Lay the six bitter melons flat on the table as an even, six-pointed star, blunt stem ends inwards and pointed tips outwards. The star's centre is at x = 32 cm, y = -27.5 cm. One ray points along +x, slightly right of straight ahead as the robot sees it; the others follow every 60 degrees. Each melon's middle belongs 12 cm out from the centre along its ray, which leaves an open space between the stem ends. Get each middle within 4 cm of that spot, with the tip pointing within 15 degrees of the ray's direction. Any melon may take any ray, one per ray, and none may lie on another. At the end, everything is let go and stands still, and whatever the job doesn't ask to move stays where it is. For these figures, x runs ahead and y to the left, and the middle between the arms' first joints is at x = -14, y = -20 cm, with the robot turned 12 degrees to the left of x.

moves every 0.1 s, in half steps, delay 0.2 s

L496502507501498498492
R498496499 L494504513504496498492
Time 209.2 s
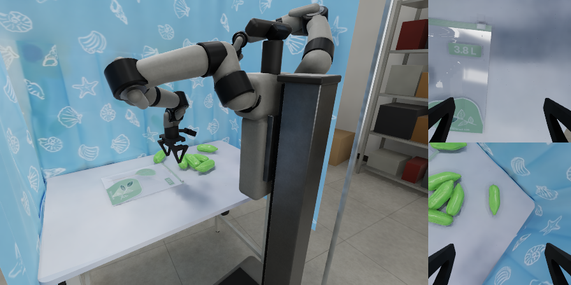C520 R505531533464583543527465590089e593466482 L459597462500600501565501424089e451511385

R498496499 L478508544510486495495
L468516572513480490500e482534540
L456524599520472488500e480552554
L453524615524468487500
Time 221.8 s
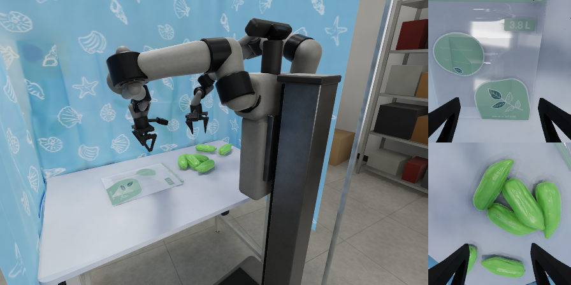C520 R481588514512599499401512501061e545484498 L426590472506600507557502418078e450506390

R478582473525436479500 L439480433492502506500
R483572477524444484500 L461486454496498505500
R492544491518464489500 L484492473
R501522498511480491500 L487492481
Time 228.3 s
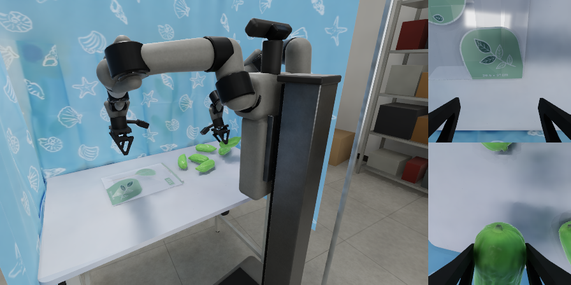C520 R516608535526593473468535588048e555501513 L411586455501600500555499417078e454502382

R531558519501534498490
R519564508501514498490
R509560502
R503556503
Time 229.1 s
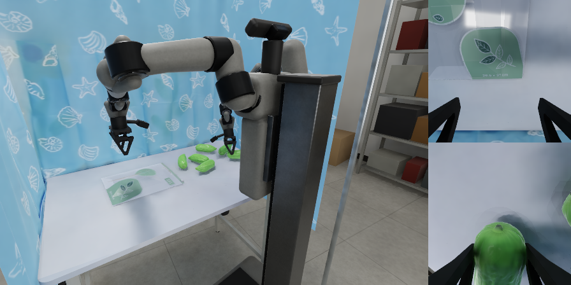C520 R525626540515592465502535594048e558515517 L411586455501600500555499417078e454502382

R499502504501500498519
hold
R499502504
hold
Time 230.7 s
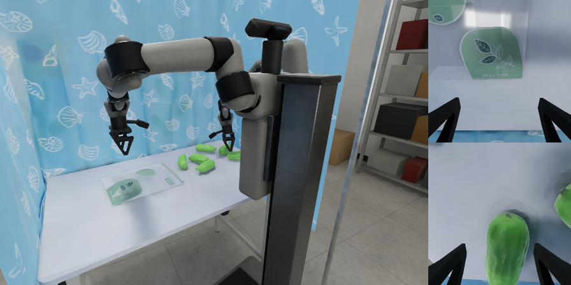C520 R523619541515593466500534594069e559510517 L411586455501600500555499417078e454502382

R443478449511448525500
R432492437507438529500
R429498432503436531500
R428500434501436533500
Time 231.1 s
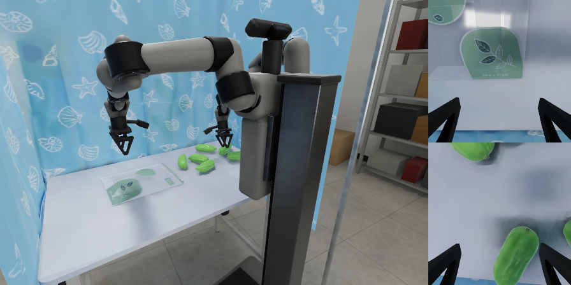C520 R513612532511596474469528591078e561502515 L411586455501600500555499417078e454502382

R427502428497436531500
R436502433494444526500
R444504439491452523500
R467504459493470515500
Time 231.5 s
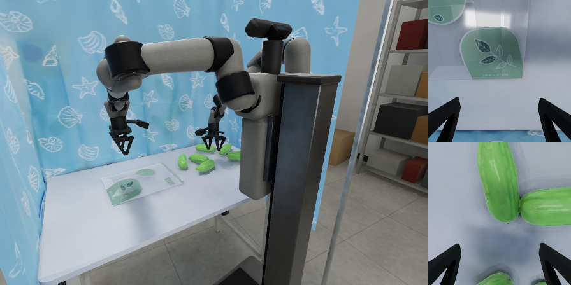C520 R498611520499597476428516568078e560501514 L411586455501600500555499417078e454502382

R482502474495484506500
R495500490499494502500
R495500496
hold
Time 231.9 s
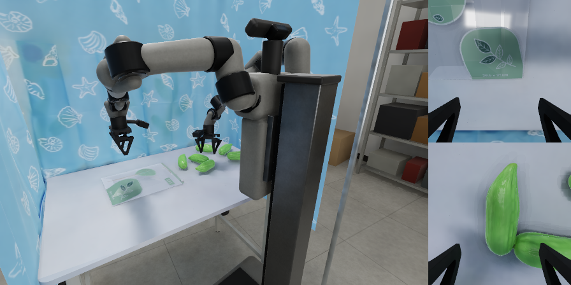C520 R492612513496596472415512552078e558502514 L411586455501600500555499417078e454502382

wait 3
R497514495
R495528490
R493550481
R493564478499500502500
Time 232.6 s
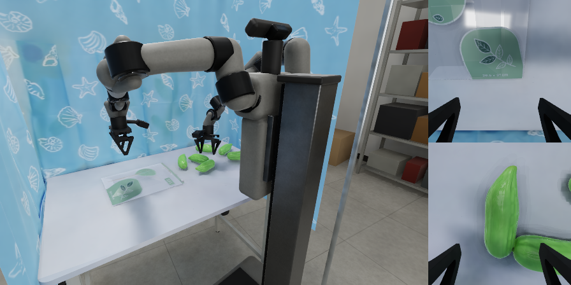C520 R491612512496596471415512551078e557503514 L411586455501600500555499417078e454502382

R498566477
R502562479
R502544486
R505530491
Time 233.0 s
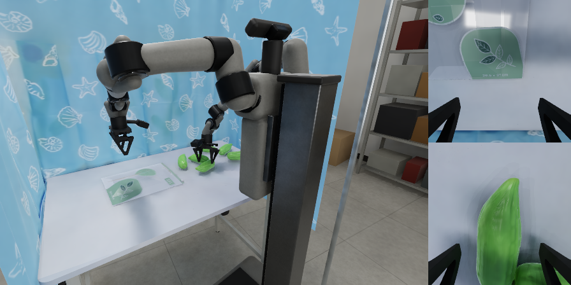C520 R489624508494595470414511551078e553511515 L411586455501600500555499417078e454502382

R506516500501502498460
R507508504503502497460
R507506504501500498460
R506504502501500498460
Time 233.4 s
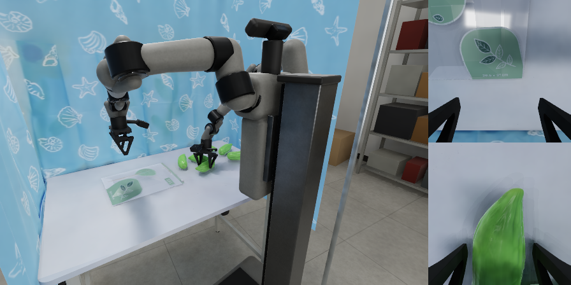C520 R488629506494595469414511551056e552515515 L411586455501600500555499417078e454502382

R507504504501500498460
R507504504501500498460
R507484504
R507462504
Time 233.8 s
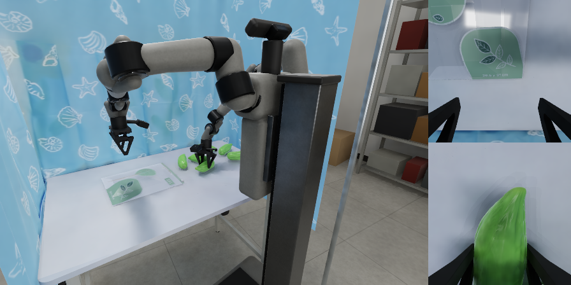C520 R488629506494595470415511551047e552515515 L411586455501600500555499417079e454502382

R503428503
R499406502
R499414504
R498430506
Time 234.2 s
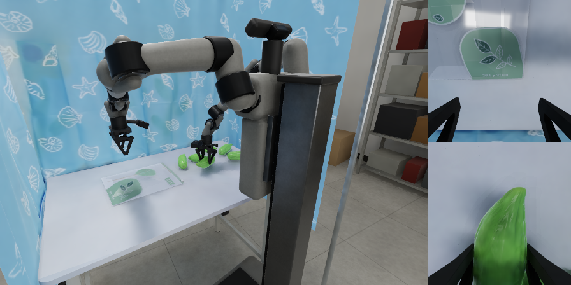C520 R490621506496595470414512550047e554509515 L411586455501600500555499417079e454502382

R496460502
R497484497
R497492497
R498494496
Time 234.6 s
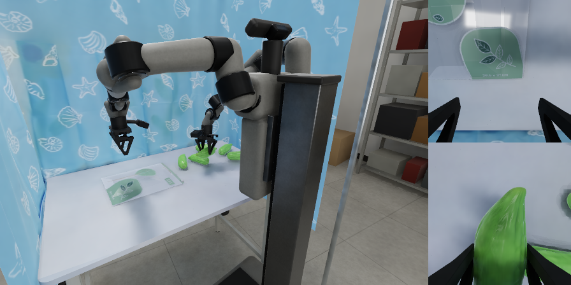C520 R490610507495596471414511550047e557501513 L411586455501600500555499417079e454502382

R498494496
R498494496
R498494496
R500496497
R500500497
hold
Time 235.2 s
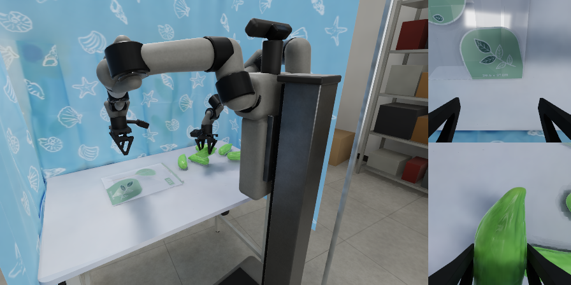C520 R490610507495595471414511551047e557501513 L411586455501600500555499417079e454502382

hold
R504498501500494500490
R510500503500488500490
R535500511500462500490
R557502519500438500490
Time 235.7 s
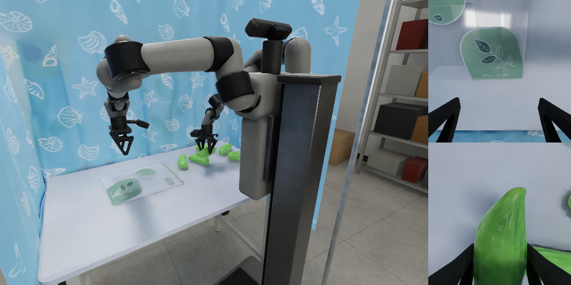C520 R490610506496595470414512549047e557501514 L411586455501600500555499417079e454502382

R582504530503422497490
R588502538503412500490
R589508534503408500490
R589516534501412498490
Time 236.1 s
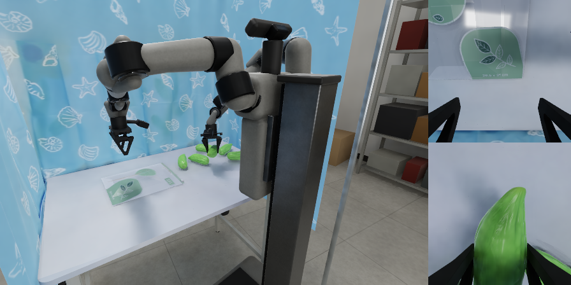C520 R501609508509595470401511504047e560500513 L411586455501600500555499417079e454502382

R573532525501428498490
R555544518500444500490
R537558503497468497490
R518564497497486497490
